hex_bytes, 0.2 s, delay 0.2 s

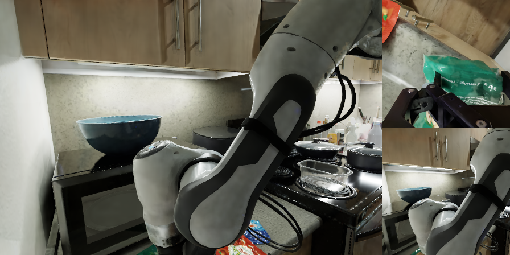R -25 424 349, 14 99 7, -47 13 -87, 76. Camera 468, 0 15 99, 100 3 0

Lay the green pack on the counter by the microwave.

7FB80C81E7F380680E983
